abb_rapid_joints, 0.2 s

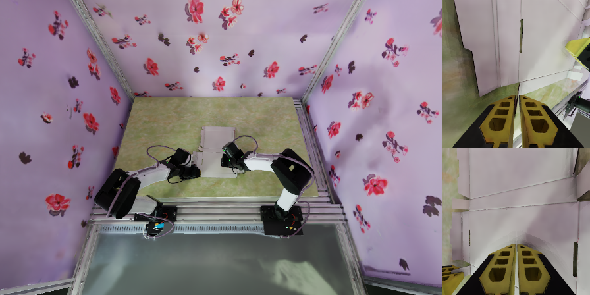R joints 45 98 47 -5 2 49, 279 -34 15, 40 36 -84, 1 -92 -39, 0. L joints -30 78 28 -13 24 -38, 198 109 18, 15 -55 -82, 0 -83 55, 5. Camera -165 -5 951, 50 -1 -87, 0 -100 1
T_ROB_R: MoveAbsJ [44.5,98.2,46.5,-5.4,1.6,49.3], vmax, fine, tool0;
T_ROB_R: g_MoveTo 0.0;
T_ROB_L: MoveAbsJ [-30.4,77.6,27.7,-13.3,23.6,-38.1], vmax, fine, tool0;
T_ROB_L: g_MoveTo 5.2;

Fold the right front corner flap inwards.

T_ROB_R: MoveAbsJ [44.1,98.7,46.4,-6.1,3.1,49.1], vmax, fine, tool0;
T_ROB_L: MoveAbsJ [-30.5,77.6,27.5,-13.3,24.0,-37.9], vmax, fine, tool0;
T_ROB_L: g_MoveTo 45.8;
